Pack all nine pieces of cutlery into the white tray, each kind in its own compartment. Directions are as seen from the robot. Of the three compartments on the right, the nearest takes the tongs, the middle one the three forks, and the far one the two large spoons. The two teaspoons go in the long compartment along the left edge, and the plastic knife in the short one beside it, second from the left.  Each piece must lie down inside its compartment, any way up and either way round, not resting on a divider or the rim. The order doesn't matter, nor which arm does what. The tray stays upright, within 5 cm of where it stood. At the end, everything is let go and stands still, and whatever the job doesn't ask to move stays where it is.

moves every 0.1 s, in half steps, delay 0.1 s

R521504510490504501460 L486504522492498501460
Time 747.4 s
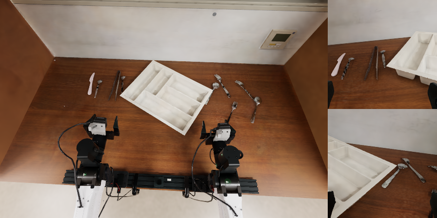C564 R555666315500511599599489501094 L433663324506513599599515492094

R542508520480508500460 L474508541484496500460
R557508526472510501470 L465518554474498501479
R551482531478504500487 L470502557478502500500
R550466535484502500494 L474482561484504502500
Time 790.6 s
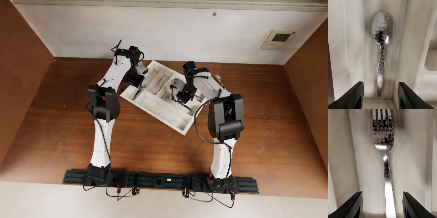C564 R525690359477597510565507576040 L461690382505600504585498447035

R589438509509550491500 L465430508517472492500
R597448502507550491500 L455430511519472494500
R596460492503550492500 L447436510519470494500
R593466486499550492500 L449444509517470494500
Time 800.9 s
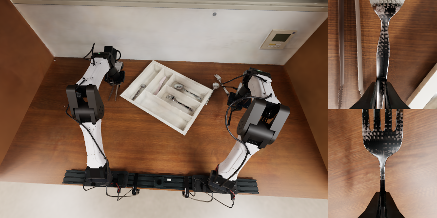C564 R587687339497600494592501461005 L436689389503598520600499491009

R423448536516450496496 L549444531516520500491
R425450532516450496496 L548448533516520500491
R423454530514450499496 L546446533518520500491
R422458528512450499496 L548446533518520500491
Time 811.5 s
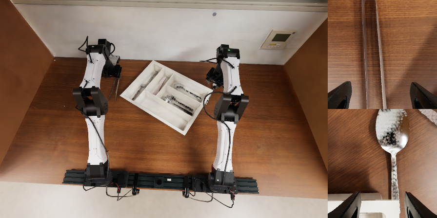C564 R570688381502599510578505438043 L427688399503598520599500484059

R504494500 L496496500
R498490496 L500496500
R498486498 L500496500
R498488498 L500496500
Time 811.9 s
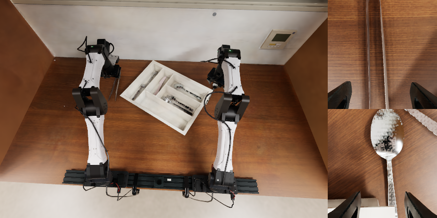C564 R571689381503599510578504437043 L427688399503598520599500484059

R498486500 L500494500
R498484502 L500494500
R498486504 L502494500
R498488504 L502496500
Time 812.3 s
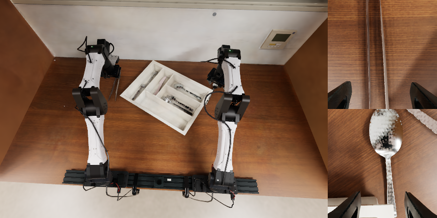C564 R571688380503599510578504437043 L427688399503598520599500484059

R498496502 L500496500
L500494500
L500492502
L500492502
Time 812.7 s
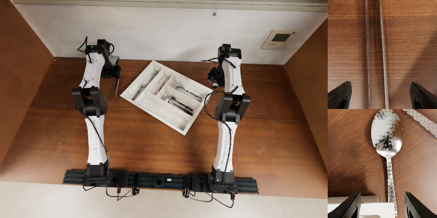C564 R571687381503599511578505437043 L427689398503598519599500484059

L500492502
L500492502
L500492502
L500492502
L500492502
L500494502
L500494502
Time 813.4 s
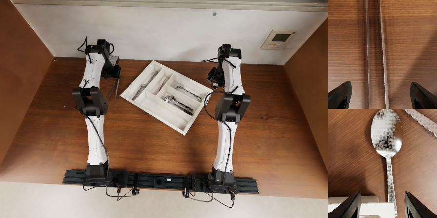C564 R571688381503599511578505437043 L427689398503598519599500484059

L500494502
R504528498494494503500 L497520506498498500500
R506550495490488503500 L491542511496496500500
R505566493486486503500 L489564511494496499500
R507580491484486504500 L490598501486496499500
R507590491482490504500 L492614497482496498500
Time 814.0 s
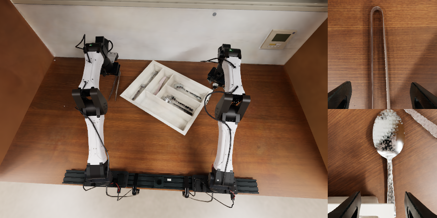C564 R571688381503599511580504440043 L426685401502597525599502484059

R507590489482492504500 L493612491480496498500
R507586489482494504500 L497604488480496498500
R507576489484494504500 L495594490484496500500
R507566491486496503500 L495580492486496499500
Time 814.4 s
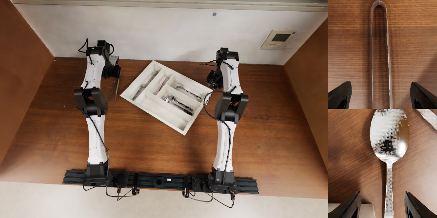C564 R571695380502600507582502443043 L425692402502598522599501485059

R507556493490498505500 L497576488486496499500
R508552497492498505500 L497578486484496498500
R507556493490498505500 L498584484484496498500
R507560489488498503500 L498586484484496498500
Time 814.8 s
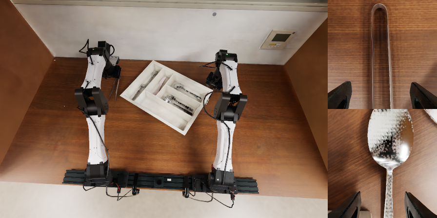C564 R571697380502600506583502444043 L425694403502597523599501485059

R507560489488498503500 L496582484484496500500
R505560489488500505500 L496572482484496500500
R505560487486500505500 L496568484484496500500
R505560487486500505500 L498568484484496498500
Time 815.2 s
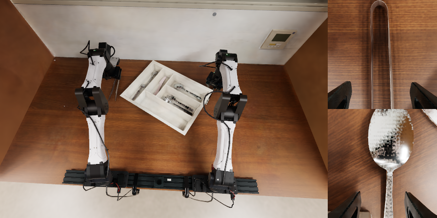C564 R572698381502600506583502444043 L425696403502598522599501485059

R505556489488500503500 L499568486486496497500
R505544493492500503500 L499564486486496499500
R503534492492498503500 L497554486488498499500
R499528492494498503500 L499540488490498499500
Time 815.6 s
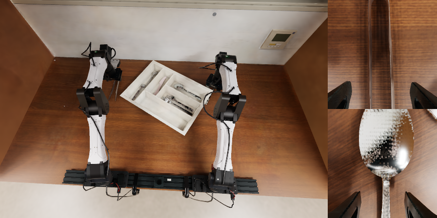C564 R573702380502600503582500443043 L425701402502598519599500485059

R498520496 L499520492
R495510494 L500506496
R495508494
R495508494 L500496500
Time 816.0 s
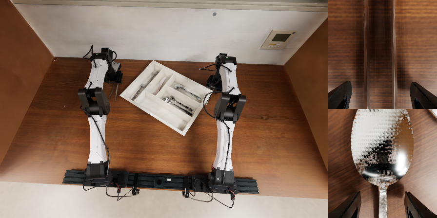C564 R573704380502600502583500444043 L425705401502599515599500486059

R495506494 L500496502
R496502496 L500496502
R496502496 L500496504
R496502496 L500496504
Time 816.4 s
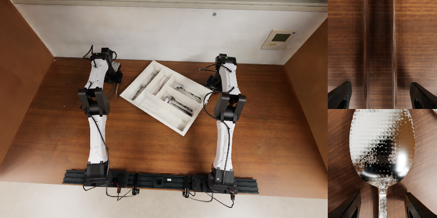C564 R573705380501600502583500444043 L425705401502599514599500486059

R496502496 L500498502
R496502496
R496502496
R496502496498500500460 L500498502502500500460
R496502496498500500460 L500498502502500500460
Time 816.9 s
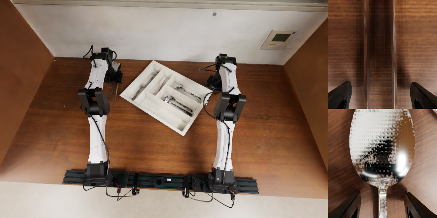C564 R573705380500600502583501444031 L425705401502599515599500486048

R500502496498500498481 L500498498500500500462
R502502498498500498493 L499496494498500500480
R504502498498500498493 L504496496498500498491
R504502500500500498493 L504496496500500498491
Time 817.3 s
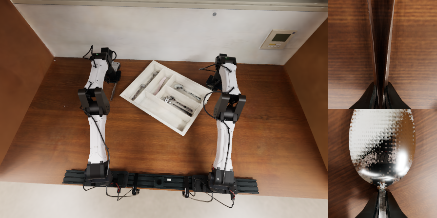C564 R572705380500600502583501444008 L424705402501599516599501487009

L504496500500500500491
R512490499 L504468502504500500491
R520478496502500498493 L503438510510500499491
R524474498 L504410516518502500491
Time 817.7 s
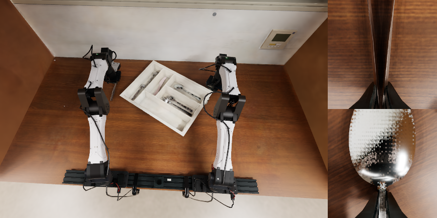C564 R572704379500600501583501444008 L424704400501599514599500487009

R530472495 L502386524526502501491
R531470491502502500493 L502382524528502501491
R535466488 L513380511524492500491
R539460490 L522392500516484500491
